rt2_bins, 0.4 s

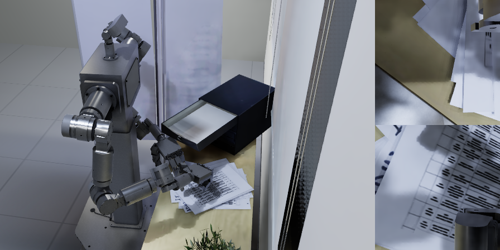R 375 -158 63, -26 3 -97, -86 -46 21, 96, tips -59 -42 149, -90 -150 147, -67 -172 144, -6 -90 64. L 245 -14 26, -10 -6 -99, 88 -47 -7, 94, tips -60 62 142, -80 167 130, -58 194 128, -11 105 32. Camera 491 -1561 1374, -8 82 -56, 99 10 0

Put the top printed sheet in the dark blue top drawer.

0 144 136 127 128 128 128 57 128 128 128 128 128 128 128 128 128 128 128 128 128 128 128 128 128 128 66 128 128 128 128 128 128 128 128 128 128 128 128
